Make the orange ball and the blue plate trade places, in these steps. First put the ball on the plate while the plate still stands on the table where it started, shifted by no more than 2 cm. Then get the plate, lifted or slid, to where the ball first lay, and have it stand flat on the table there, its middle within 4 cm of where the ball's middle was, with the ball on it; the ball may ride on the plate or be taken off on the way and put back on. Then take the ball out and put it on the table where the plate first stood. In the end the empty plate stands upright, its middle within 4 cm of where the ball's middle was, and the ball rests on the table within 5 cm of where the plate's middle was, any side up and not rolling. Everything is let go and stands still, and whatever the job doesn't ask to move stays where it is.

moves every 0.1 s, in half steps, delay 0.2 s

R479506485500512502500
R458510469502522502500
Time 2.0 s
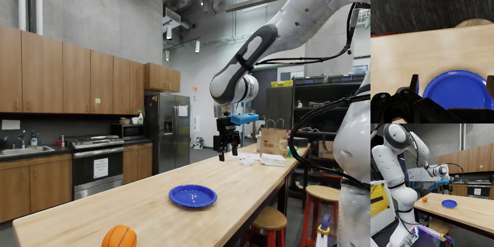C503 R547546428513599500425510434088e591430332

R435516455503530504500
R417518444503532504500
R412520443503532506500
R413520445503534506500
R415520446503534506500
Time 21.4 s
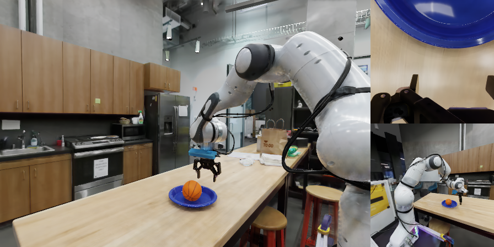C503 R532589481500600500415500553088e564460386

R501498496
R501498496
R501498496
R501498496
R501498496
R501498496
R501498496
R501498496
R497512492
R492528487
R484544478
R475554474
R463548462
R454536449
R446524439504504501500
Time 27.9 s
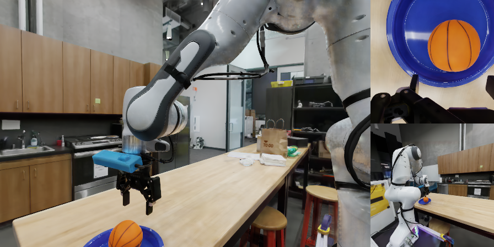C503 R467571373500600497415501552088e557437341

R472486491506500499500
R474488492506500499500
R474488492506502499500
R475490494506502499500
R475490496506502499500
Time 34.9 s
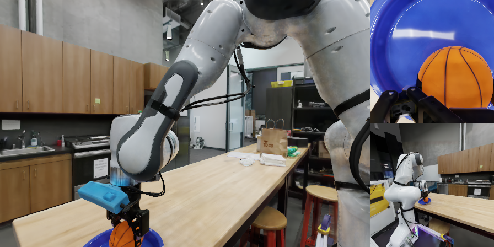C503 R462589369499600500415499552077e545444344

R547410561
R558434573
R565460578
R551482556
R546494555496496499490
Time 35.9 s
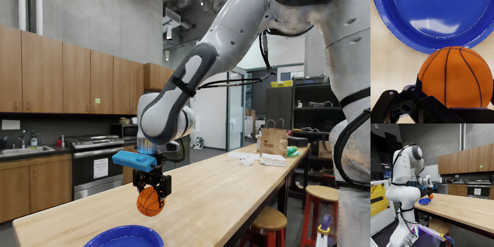C503 R477574393500600502416499554077e558437345

R547496569494496501490
R536496554
R537496556
R537496560
R541496570
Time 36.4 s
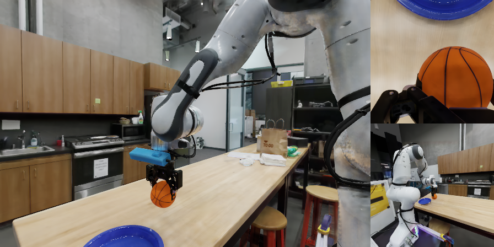C503 R485574405501600502416500554077e560437348

R533496557
R532496563
R530496568
R535496579
R526498564
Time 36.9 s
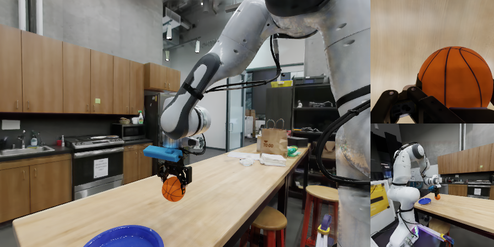C503 R493574416501600502416500554077e562437350

R527502568
R527506572494496499490
R533508583494496499490
R525510569494496499490
R527514572494496499490
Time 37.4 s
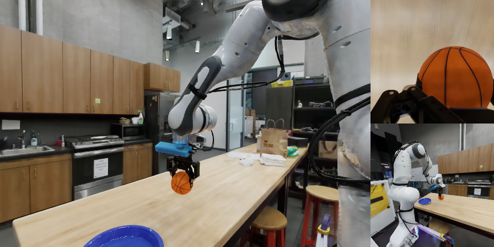C503 R501573428500600503416499554077e563438353

R528518574494496499490
R533520583494496499490
R525518569494496501490
R522536563494496501490
R514550556494496501490
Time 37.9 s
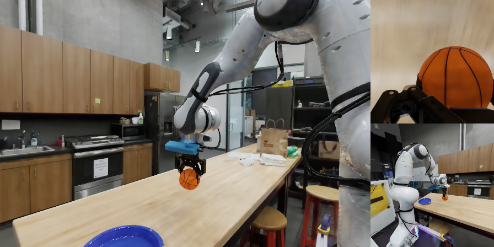C503 R509574440500600503416499554077e562440358

R512560555494496501490
R508560554494496501490
R502548546
R494544536
R489540528
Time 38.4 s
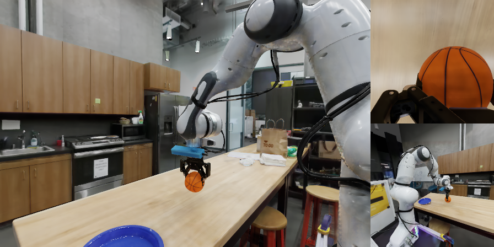C503 R514581447502600501416501554077e559444364

R486538523
R485536521
R485534519
R487534519499496504490
R487534519499496504490
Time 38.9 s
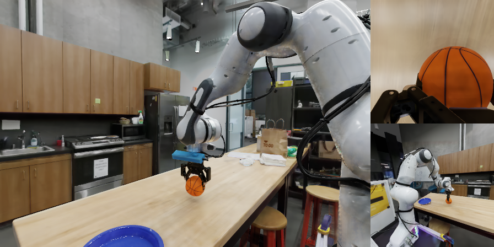C503 R515586448502600500416502554077e557446367

R487534519499496504490
R487528517499496504490
R485520517497496505490
R485516517497498507490
R485512517497498507490
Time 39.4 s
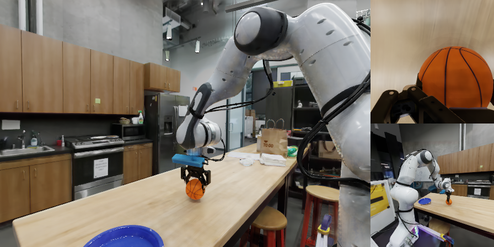C503 R515589448503600501416502554077e555448368

R487512517497496505490
R487512517497496505490
R490512514
R494510509
R497506505
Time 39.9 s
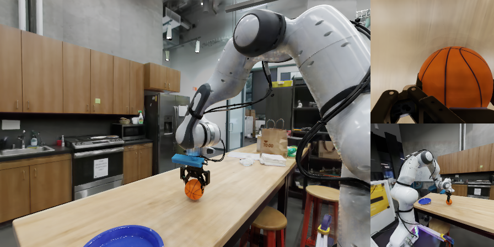C503 R514590450500600500415500553077e555449369

hold
R499498496
R501496494
R503496493
R503496495
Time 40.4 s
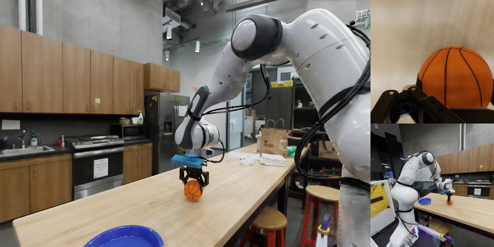C503 R513591451500600500415500552077e555450371

R503496495
R503496495
R503496495
R501496496
R502496498
R502496498
R502496498
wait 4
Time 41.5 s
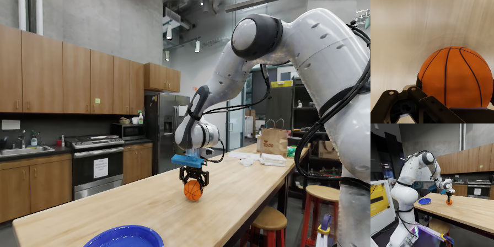C503 R513591451500600499415500552077e555450371

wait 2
R502500498502500500514
R502500500502500500512
R500500500502500500512
R500498502502500500506
R498480502
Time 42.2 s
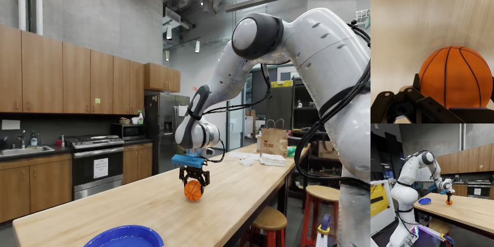C503 R513591450500600499415501553089e555450370

R498460502
R498422500
R502394498
R503372495
R508364497
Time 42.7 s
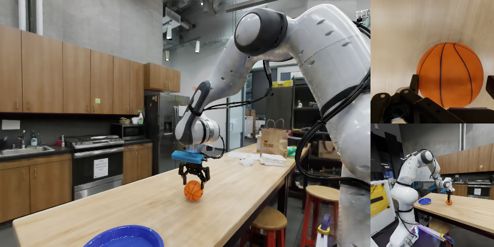C503 R512583451499600500415499552089e558446367

R508378497
R508396499
R506436501
R505470505501502494500
R505494507501502494500
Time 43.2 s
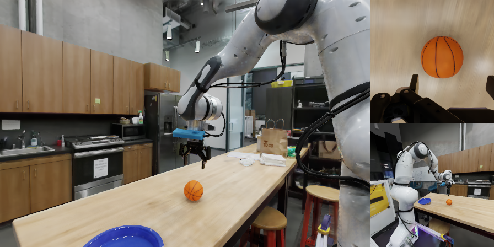C503 R513560450497600500415498552089e565439358

R504504509501502494500
R504506509501502494500
R504506509501502494500
R502506510501502494500
R499506508
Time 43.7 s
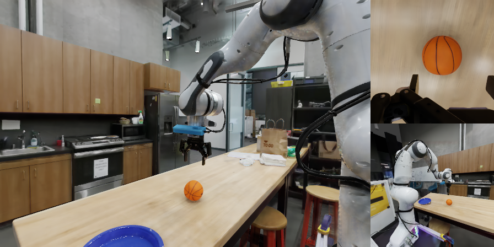C503 R513558449498600500415498552089e567438357

R497504509
R497502509
R497500507
R499498504
hold
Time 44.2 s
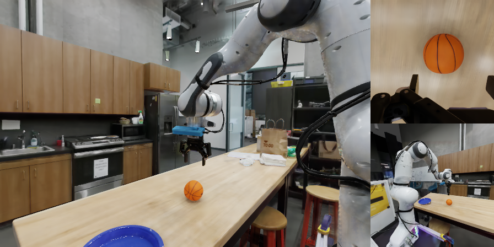C503 R513559450500600500415500553089e566438358

hold
hold
hold
hold
hold
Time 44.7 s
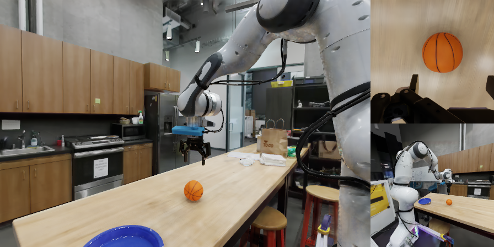C503 R513559451500600500415500553089e566439358

hold
hold
hold
hold
hold
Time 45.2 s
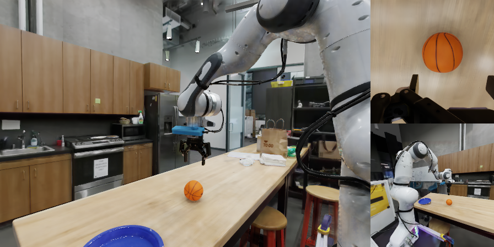C503 R513559451500600500415500553089e566439358

hold
hold
hold
hold
hold
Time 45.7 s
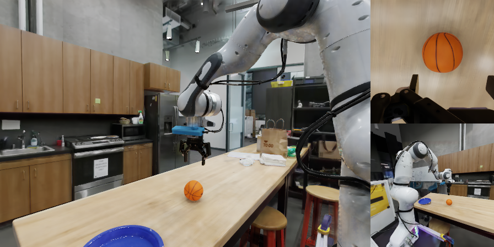C503 R513559451500600500415500553089e566439358

done
